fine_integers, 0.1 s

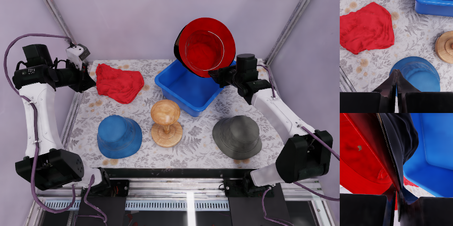R 435 -157 259, 82 28 -50, -48 -16 -87, 2. L 339 321 313, 66 -48 -58, -58 -81 1, 0. Camera -123 12 859, 51 2 -86, 0 -100 -2
43541,-15662,25920,-17739,12730,-7271,195,33934,32125,31346,24425,-7727,12491,0

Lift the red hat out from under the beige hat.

43643,-15663,25517,-17959,12874,-7145,0,33935,32124,31352,24424,-7728,12493,0
